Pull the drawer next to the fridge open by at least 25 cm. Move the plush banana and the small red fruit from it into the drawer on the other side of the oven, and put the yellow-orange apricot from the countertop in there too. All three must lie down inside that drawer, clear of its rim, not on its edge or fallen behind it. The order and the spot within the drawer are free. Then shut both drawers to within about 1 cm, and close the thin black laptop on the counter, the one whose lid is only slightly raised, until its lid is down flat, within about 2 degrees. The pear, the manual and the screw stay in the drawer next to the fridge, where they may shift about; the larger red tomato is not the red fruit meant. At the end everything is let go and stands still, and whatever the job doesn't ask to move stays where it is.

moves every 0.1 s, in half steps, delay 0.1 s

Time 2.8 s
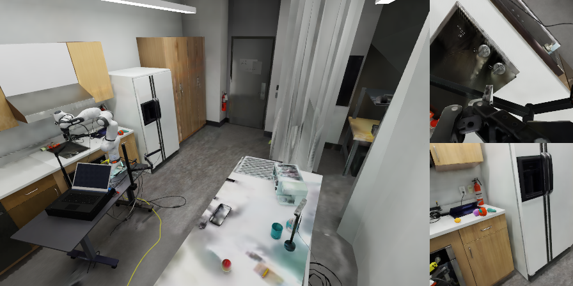C528 R085756765483596522536527411088e216688754

R476496290504444505500e477498506
R495496293504444505500e478498505
R509494297503444507500e479498503
R527496278503440507500e478498500
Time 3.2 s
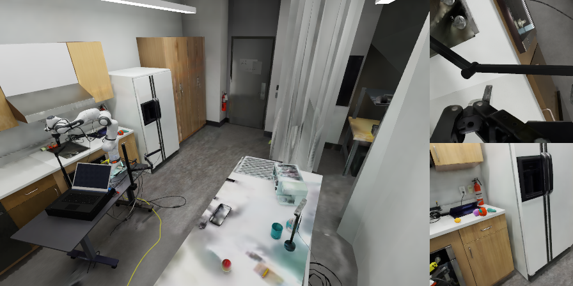C528 R084756728474595517561529427088e215688755

R544496277503442507500e479498498
R551496303501448506500e482498498
R544494342499456504500e483498496
R531494384501466503500e483498496
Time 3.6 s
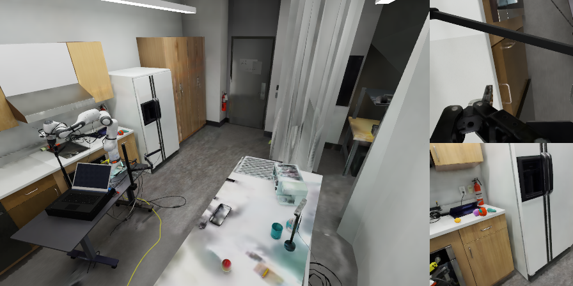C528 R094757695468594509578531447088e214688755

R515494423501476503500e483500496
R497494457501484503500e483500496
R488492478501490503500
R483492489501494503500
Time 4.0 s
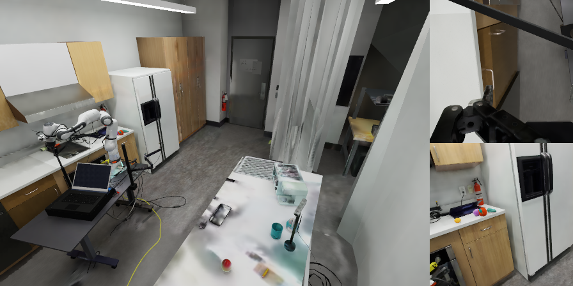C528 R099757684467594506583532455088e214688755

R484492492
R485492490
R487492491
R488492492
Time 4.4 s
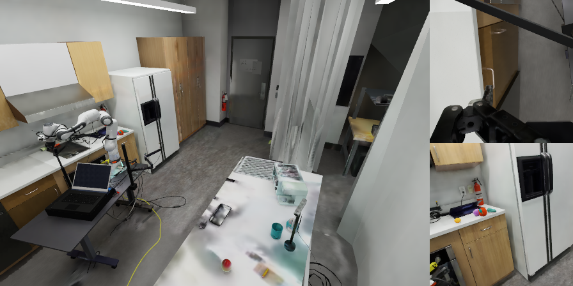C528 R098757683466594506584533456088e213688755

R492496494
R495498497
hold
hold
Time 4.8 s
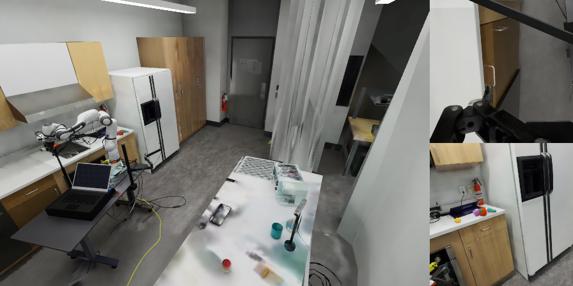C528 R097756683466594505584533457088e212688755

hold
hold
R484520487
R470540473503500499500
R468544469
